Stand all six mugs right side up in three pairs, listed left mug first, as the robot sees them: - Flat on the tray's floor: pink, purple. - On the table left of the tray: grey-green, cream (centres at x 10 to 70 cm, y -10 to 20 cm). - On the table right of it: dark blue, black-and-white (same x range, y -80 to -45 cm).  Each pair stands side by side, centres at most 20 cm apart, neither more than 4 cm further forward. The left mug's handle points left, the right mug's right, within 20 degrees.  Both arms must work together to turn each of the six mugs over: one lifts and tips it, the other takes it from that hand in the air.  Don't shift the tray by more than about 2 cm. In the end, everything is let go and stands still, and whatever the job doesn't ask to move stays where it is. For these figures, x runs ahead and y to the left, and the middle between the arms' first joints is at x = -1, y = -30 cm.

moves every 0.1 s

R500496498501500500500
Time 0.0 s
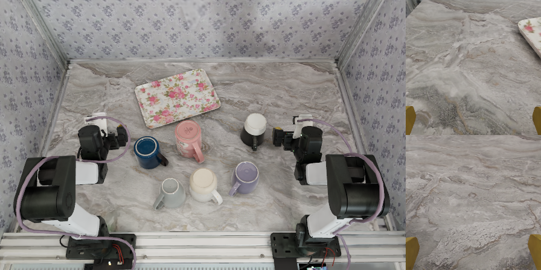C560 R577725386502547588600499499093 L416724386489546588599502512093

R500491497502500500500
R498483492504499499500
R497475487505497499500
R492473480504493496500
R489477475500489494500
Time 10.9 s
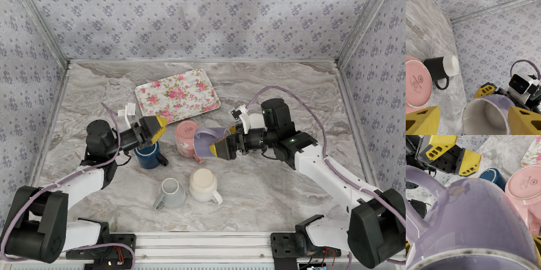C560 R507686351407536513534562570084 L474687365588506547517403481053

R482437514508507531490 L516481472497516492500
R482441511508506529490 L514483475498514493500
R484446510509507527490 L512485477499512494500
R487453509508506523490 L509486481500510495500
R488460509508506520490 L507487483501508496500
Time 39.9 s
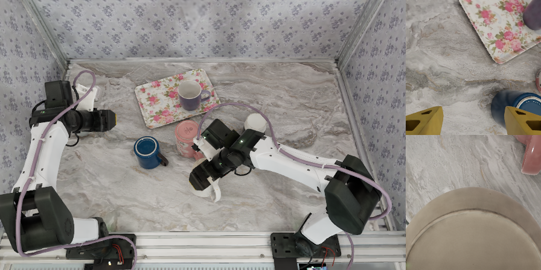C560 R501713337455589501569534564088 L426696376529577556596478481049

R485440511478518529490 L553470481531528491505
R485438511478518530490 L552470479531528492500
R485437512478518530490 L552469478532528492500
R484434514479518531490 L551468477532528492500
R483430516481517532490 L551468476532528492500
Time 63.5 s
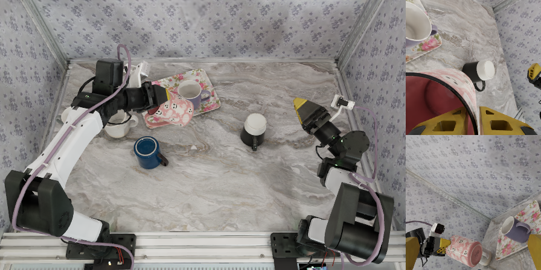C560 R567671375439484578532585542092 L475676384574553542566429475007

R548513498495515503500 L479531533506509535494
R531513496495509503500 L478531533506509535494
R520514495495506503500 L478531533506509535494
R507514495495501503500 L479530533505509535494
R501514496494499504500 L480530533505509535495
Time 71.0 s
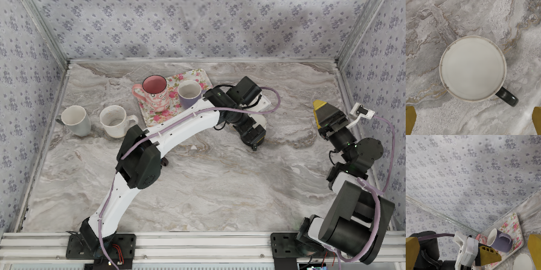C560 R579674374450487586535588534092 L537709380542586530557500418092

R496500500502499497487 L517511512502500497500
R497501500503500496487 L520525514
R494501499504499495479 L519545513
R492501499504498494485 L517556512497500504500
R488503499504498493479 L515551510497500504500
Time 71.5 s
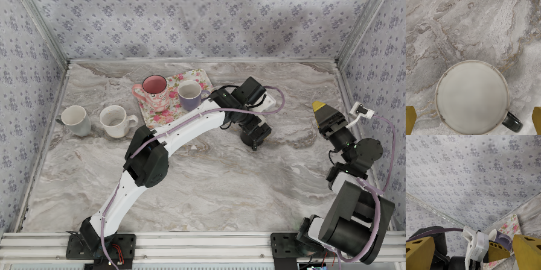C560 R578674374449486585537586536066 L543712384545584531557500418092

R486504500504497492486 L514540510
R484504499505496490492 L511531508
R484505498506497490500 L509527507
R482505498507496489500 L507525505
R479505497507495489500 L505525505
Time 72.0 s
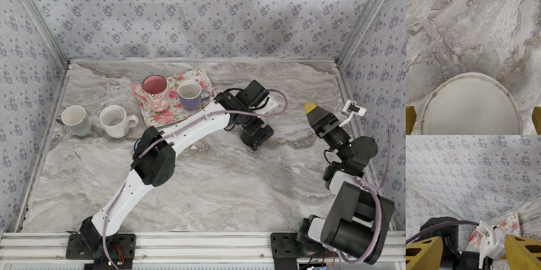C560 R572673374443485581543578544052 L546719386544584531557501418092

R479505496508495488500 L504524504
R478506495508495488500 L504523503498500502500
R478506494508495488500 L503522503498500502460
R477507494508495488500 L501521502498500502460
R477507493509495488500 L497523499497500504460
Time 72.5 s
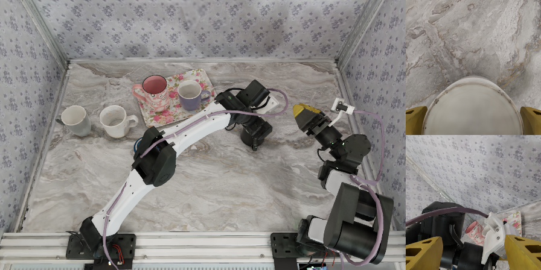C560 R566673373437485576549569554052 L547718387545583532557501418072

R477507492509495489500 L496522497496501504460
R478508491509495489500 L492518494494500505460
R478508490509495489500 L489514490493500505460
R478509489509495489500 L488499487490497501490
R478510489509494490500 L486485485487494498490
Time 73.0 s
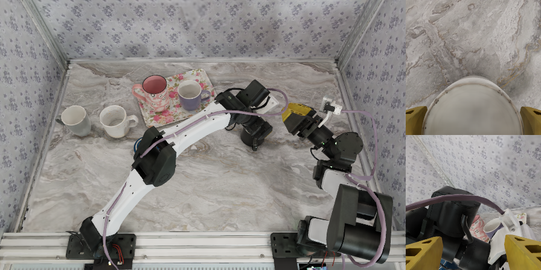C560 R557673372429485569552554566052 L547718387545584532558500419072

R478510488509494490500 L480476486483488494490
R478510487509494490500 L475468487479485491490
R478512487508494490500 L474463489477482487490
R478513486508494490500 L473458496478480485490
R478512485509494490500 L473454500479478483490
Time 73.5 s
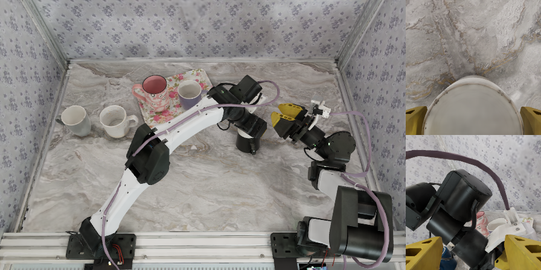C560 R550673369423484562553540575052 L539716383544587521573479435072

R478512485509494490500 L476450500480478481490
R478512485509494491500 L477450497479478480490
R479511484509494491500 L479451495479479480490
R480512484509494491500 L480452494478479480490
R480511484510494491500 L480454494478479480490
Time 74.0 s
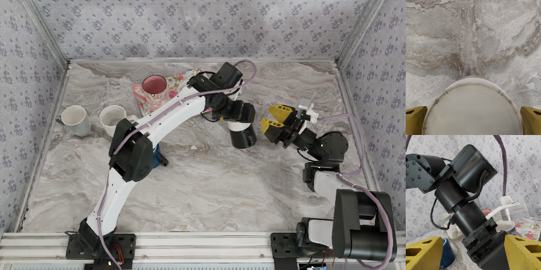C560 R542673366418484555551524583052 L529707384551585514583455468072

R480512483510494491500 L479454493477479480490
R480512482510494492500 L479454492477480480490
R481512482510494492500 L480453491477480480490
R482511482510494492500 L480453490477481480490
R482510482511494492500 L481453488477481480490
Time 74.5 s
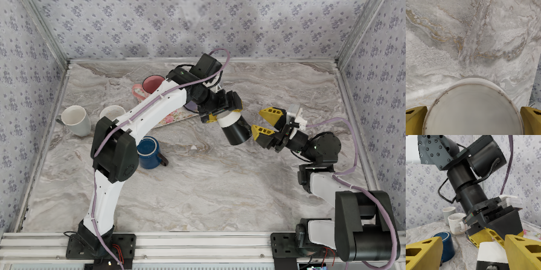C560 R535674362413484547546508588052 L519700383559580508580440507072

R482511482511494493500 L481453487476481480490
R482512482510494493500 L481453486476482480490
R482513482509494493500 L481453485476482480490
R482513484509495493500 L480454484475483480490
R482514485508495494500 L481455483475483480490
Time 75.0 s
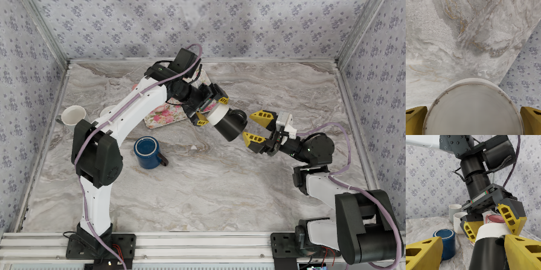C560 R528674357409484538539492592052 L510692380567574504564439546072

R482514488506496495500 L481455482475484480490
R482514490504497495500 L482456481474485480490
R482513494502499496500 L482455480474486480490
R482512498499499497500 L482455479474486480490
R483511502497500497500 L481458478476487481490
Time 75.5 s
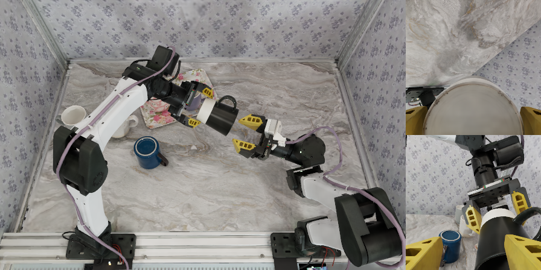C560 R521674353406483530533481592052 L501685376576565501541451577072

R485510505496500498500 L481460478478488481490
R487510506495501498500 L484463480482491483490
R489511506495501498500 L487465484486494484490
R492511505495501498500 L492469487491497485490
R494510505495500498500 L494473487494499487490
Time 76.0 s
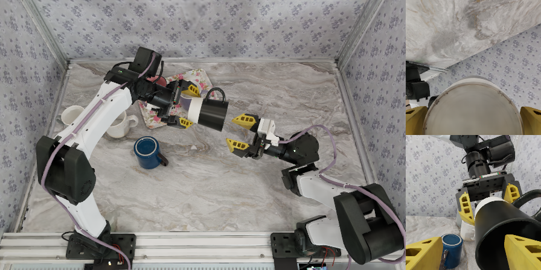C560 R517673353406483529533481593052 L495680373581559501524465591072

R495511505495500497500 L497476488497501489490
R496511503495500497500 L500475490500503489490
R496512503495500497500 L500475491501503489490
R497513502495500498500 L500476492502504489490
R497512502495500498500 L500476492502504490490
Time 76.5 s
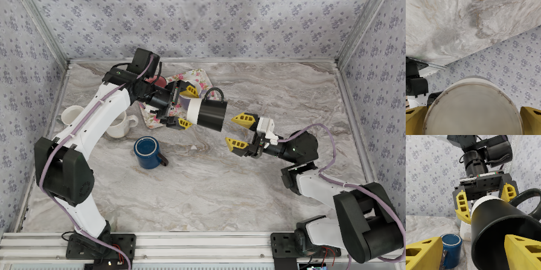C560 R517673354406483530533481593052 L494680372581558501522468592072

R497512502495500498500 L500476492502504490490
R498510501496500498500 L501478492502504491490
R499508501496501498500 L503483493501504492490
R499506501497501499500 L503490495500503494490
R500504500 L503497497499502497490
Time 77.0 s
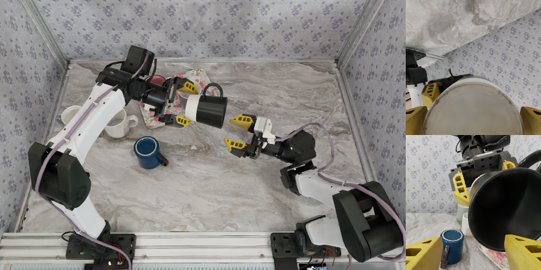C560 R516676354406486531533484593052 L494673370586551500522464591072

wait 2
L500502501
L500502501
L500502501
L500502501
L500502501
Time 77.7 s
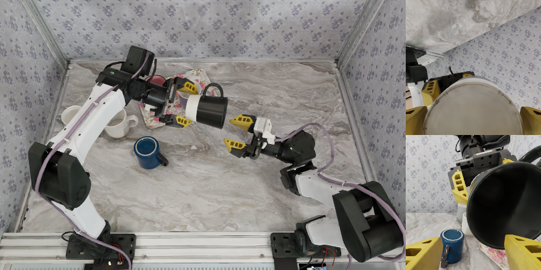C560 R516676354406486531533485593052 L494673370586550499522464591072

L500502501
L500502501
L500502501
L500502501
R498495503498502500500 L500502501
R495493506496504500500 L500502501
R490487505497503500500 L500502501
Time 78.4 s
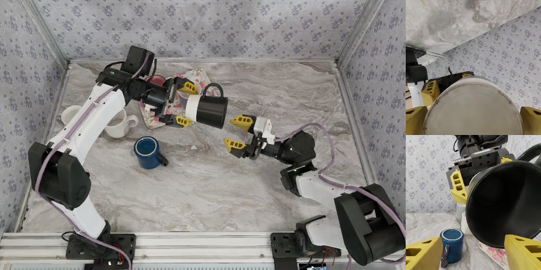C560 R516676354406487533534487593052 L494673370586550499522464591072

R484481504 L500502501
R482478504501500501500 L500502501
R483479504 L500502501
R486487505501499501500
R487491506
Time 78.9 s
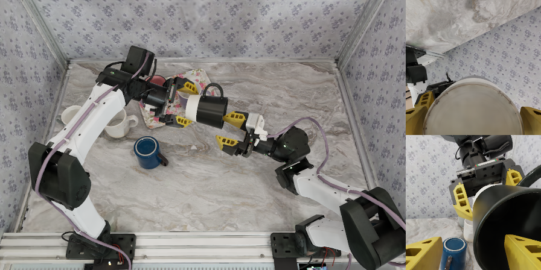C560 R510671354406486532534487593052 L494673370586550499522464591072

R489494506
R490496506
R493495505501499499500
R494495505
R494494505
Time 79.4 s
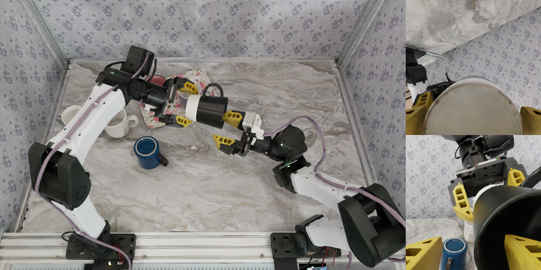C560 R509671354406487532533488593052 L494673370586551499522464591072

R495495504
R495496504
R495495504
R495495504
R496496502
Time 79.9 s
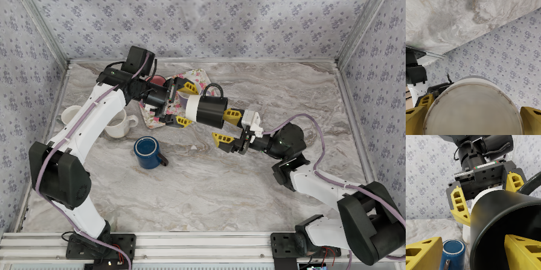C560 R508670356406486532533487593052 L494674370586551499522464591072

R497499500500499500460
R498501499499499500460
R499501499499499500467
R500500500500500500487
R500499499500500500494
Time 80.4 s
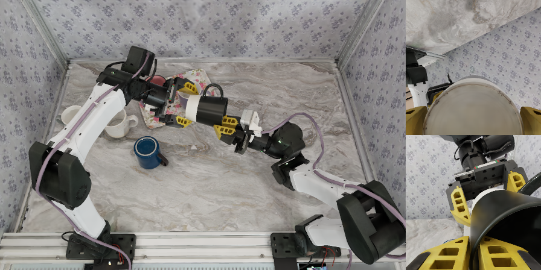C560 R507670356406487531533488594006 L494674370586551499522464591072

R500499499501500500494
R500499499501500500494
L500499500500500500522
L500499500500500500522
L500499499500500500520
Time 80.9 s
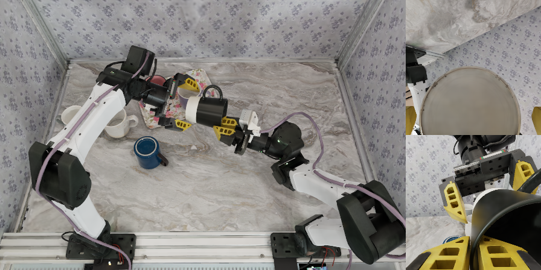C560 R507673356406490532532491594006 L495673370586550499522464591092

R501492499504500502495
R501487498506500503495 L499502500
R501487498506500503495 L499502500
R501487498506500503495 L492503491498502502500
R501487498506500503495 L486504483496505503500
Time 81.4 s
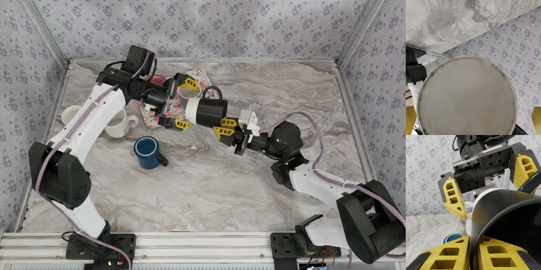C560 R507673356406491532532491594006 L494673370586550498523464591092

R506496499501501501495 L471502484498504506500
R511506501495501499495 L459498489501503509500
R522516505487507497495 L454500497507503515500
R532523507481512496495 L453507500511503521500
R539530509475518495495 L460523498511505528500
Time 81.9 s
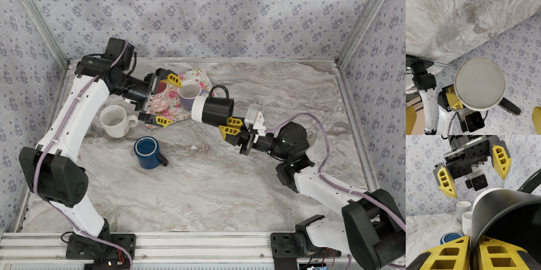C560 R512673356407492537537493592006 L481669371580559504527457586092

R540535511470521494495 L464537497510506533500
R540540513467524494495 L468545494509506536500
R541543513465525493495 L469547494510506537500
R542545513464526494495 L471547492511507538500
R543545512464527494495 L471546489511507538500
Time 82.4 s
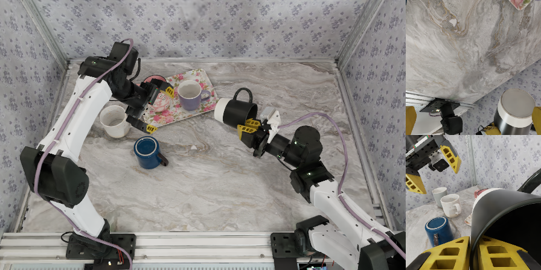C560 R526679360420510560560514579006 L472683371554584508548461579092

R543539512466527495495 L470539489514507538500
R543530511469527495495 L469532493517507537500
R543521510471527496495 L469530495518507537500
R543516508473527496495 L469530497518506537500
R543516506473527497495 L468531497518506537500
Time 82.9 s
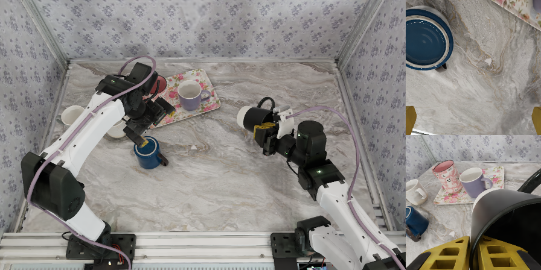C560 R539687364443536574582530549006 L466696366520596518568473568092

R543518505473527497495 L468529498519506537500
R543520504472527497495 L470528495517507535500
R542523504471527497495 L473527493516507533500
R542524503470527496495 L476525492513507529500
R542524501470527496495 L478523490510507526500
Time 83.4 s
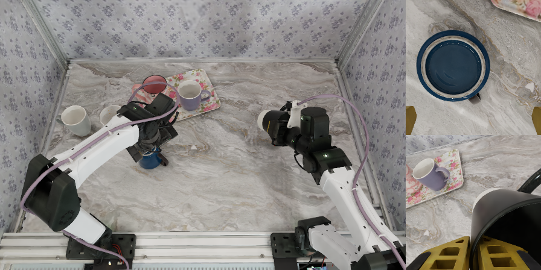C560 R552691369467559574593534514006 L461710360490595529581491557092

R543523499470527496495 L480515493508505521500
R544523497471527497495 L482509494506504517500
R543523494470528496495 L484502497506503512500
R542524492469528496495 L485500498505502510500
R541524490468528496495 L485499498504501509500
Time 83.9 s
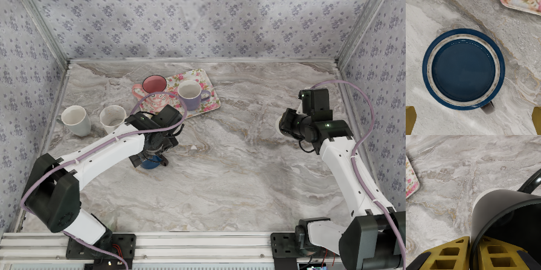C560 R565695375490579561593529479006 L459714359482593533584497554092

R543524488468528496495 L486498498503501509500
R544524485467529495495 L486498497503502509500
R543523482466528495495 L487498497503502508500
R541523481465528495495 L488498497502501507500
R540523478464528495495 L491498499502501506500
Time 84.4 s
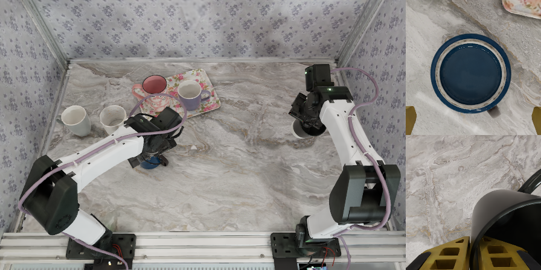C560 R578700382507592538583516447006 L457713359479591535585499553092

R538524482466526495495 L494499500501500504500
R537524484467524495495 L496500499
R533527489470519496495 L498500499
R529528492473515497495 L499501498
R521526484476511497495 L499501498
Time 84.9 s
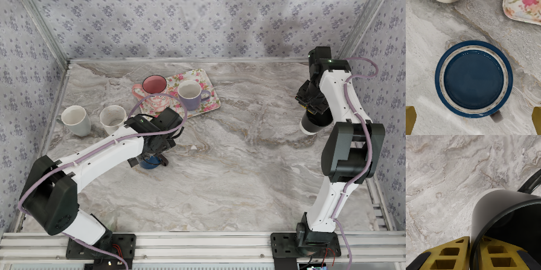C560 R588707394514597520572504430006 L456713359477590537585500553092

R515522477477509498495 L499501498
R510515467479507498495 L499501498
R509510463480506498495 L499501498
R509508461481506498495 L499501498
R509508461481506498495
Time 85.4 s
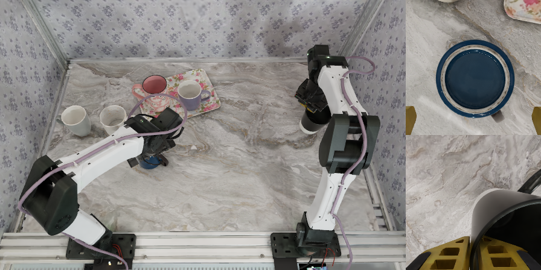C560 R589710397514598517571502429006 L456713359476590537585501553092

R509507462482506498495
R509507462482506498495
R508508463482505498495
R505507466484504499495
R502505470486502499495
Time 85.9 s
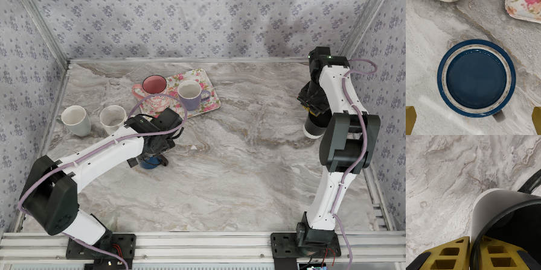C560 R591711393517598510567496426006 L456713359476590536585501553092

R499503474488501500495
R498502478490500501495
R498501482492499501495
R498501486494499501495
R498501491496499501495
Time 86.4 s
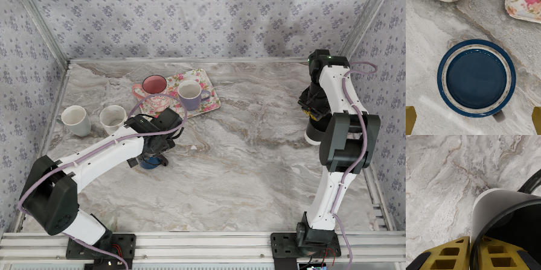C560 R591712389517599502566490426006 L456713359476590536585501553092

R499501494
R499500497
hold
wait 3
R500504504502501500495 L504506508501501498500
R500507507504502500495 L507513515503501496500
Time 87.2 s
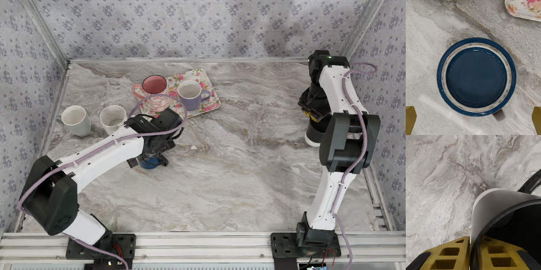C560 R591712387517599501566489426006 L456713358477590536585501553092

R501512507504503500495 L506522519503502496500
R501516507504504501495 L503528522503501496500
R502516507504504501495 L498532521501501498500
R502516508504504501495 L497534519500501500500
R501515507504504501495 L497530517
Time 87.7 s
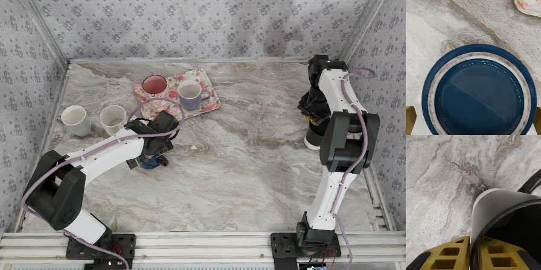C560 R592716387517599499565488425006 L454723361478591535585500553092

R500514506503504501495 L497527515500500500500
R499511506503503501495 L498521513
R499508507503503501495 L498518511500500501500
R499507507503503501527 L499514509
R499507507503503501527 L499512508
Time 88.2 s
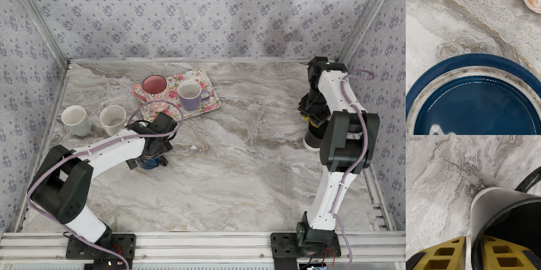C560 R592717386517599499565488425021 L453728363478591534585501553092

R497503500500502501519 L499510507
R496498493497502502500 L499509506501500502500
R493483505503498502500 L500507505500501502460
R489468519510494503500 L500506504500501502460
R480459517518488505500 L499505501499501503460
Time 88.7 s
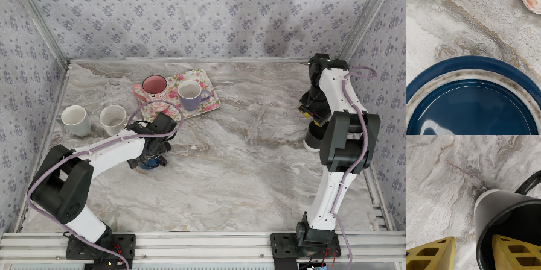C560 R592714388517599503565491425031 L453728363478591535585500553086

R472458507521483506500 L497504498498500504460
R463462495523479507500 L498499495497500503460
R457466495525476508500 L498494493495500503490
R455473497526474508500 L509481499498498495490
R456477498527473509500 L521468507502497488490
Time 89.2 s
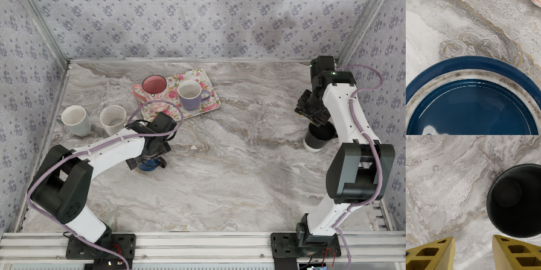C560 R582702381508596526580510441031 L452727361478592531585502553086

R455478498527472509507 L533464514506496478490
R454475498529471509507 L541461521510494471490
R453473498530470509511 L545464521510494467490
R452473497531470509508 L548467522509494465490
R452471496531470509511 L552465525510494462490
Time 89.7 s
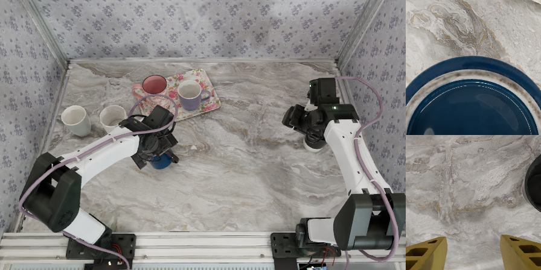C560 R569697372489587549592528471046 L463721361503595530579480558086

R451470495531470509507 L553462527510494460490
R451468495532470509500 L553457526510495459490
R451467494532470509500 L553454524510497458490
R452466492532469509500 L551450520509499458490
R452465491533469509500 L550447517509501458490
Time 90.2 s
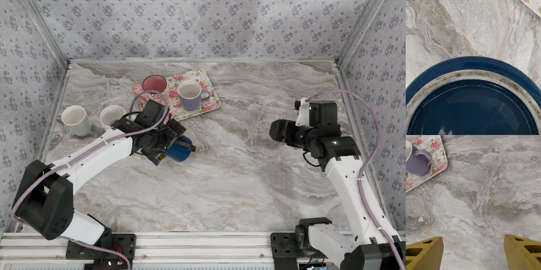C560 R556692364466569563592538508051 L477713363537587533561451562086

R452463490534469510500 L549441515508503458490
R451462488534469510500 L548436512509505457490
R452459486535469509500 L546430508509508457490
R452458484536469509500 L543425504509510457490
R453457482536469509500 L539420499509513457490
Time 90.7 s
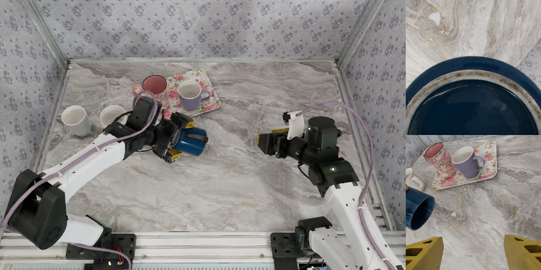C560 R544687358444549566583538541051 L487703362565570531541434563086

R454457480536469509500 L536417495510515458490
R455456478537469509500 L529419490511516461490
R456455475538469510500 L524421486512517464490
R458456472538469510500 L517429487512516469490
R459456470538470510500 L512435488513514473490
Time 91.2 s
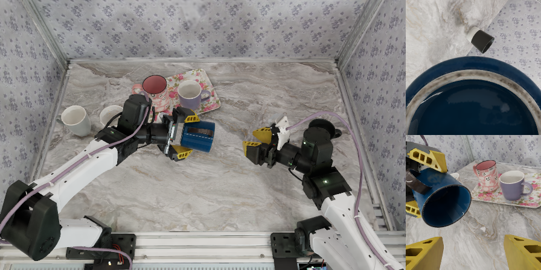C560 R529680350420523555559526576051 L495686357589541520521424561086

R461461469535471509500 L509445492513511479490
R463466468532472508500 L507453495513509483490
R468473472527476507500 L506458498513507486490
R473480476522479506500 L505463501513506488490
R479485481517483505500 L504465502513505489490
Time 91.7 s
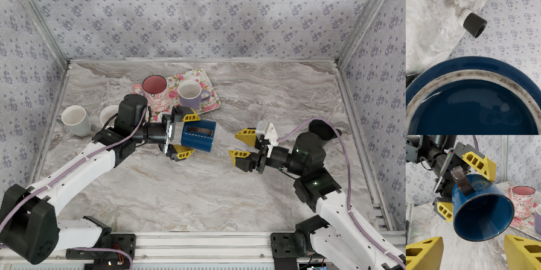C560 R518675343407508536537510592051 L496682355593533516517423561086

R484487484514486505500 L504466502513504490490
R489487486512489504500 L504466502514504490490
R492488487511491504500 L505468503513504491490
R494488487510493504500 L504473503512503492490
R494488488510493504500 L503479505510501494490
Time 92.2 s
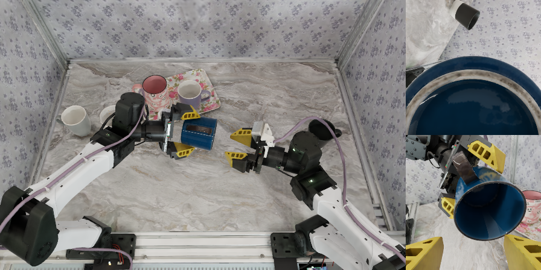C560 R516676343405507532532508594051 L497677354595527514515418556086

R495488488509493504500 L503483505508500496490
R495488489509494504500 L502487505506499497490
R496489490508495503500 L501491504504499499490
R497490493507496503500 L501493503
R499491496505498502500 L500495502
